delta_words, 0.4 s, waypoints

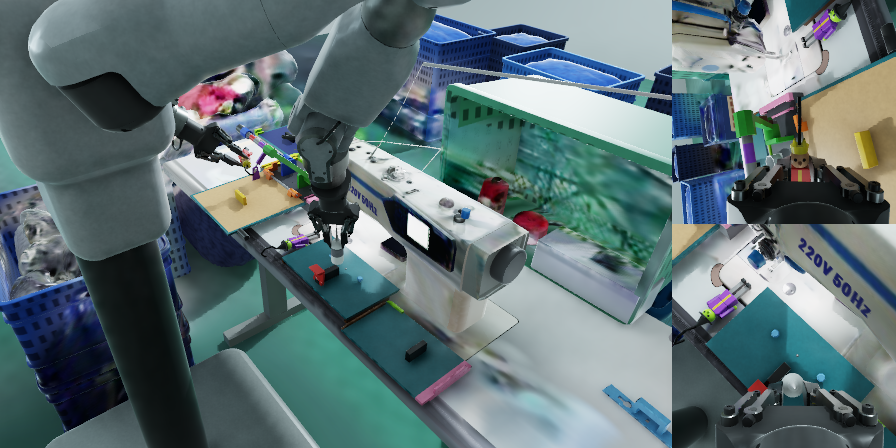R 3 600 781, 6 96 27, 99 -2 -14, 22. L -221 576 1080, 73 64 22, -61 77 -21, 21. Camera 711, 0 58 82, 100 0 0

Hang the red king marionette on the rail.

R left 16 down 5 away 22 tipaway 1 tipleft 1 close 8 L left 12 up 2 away 24 tipnear 6 ccw 11 tipright 12 close 7
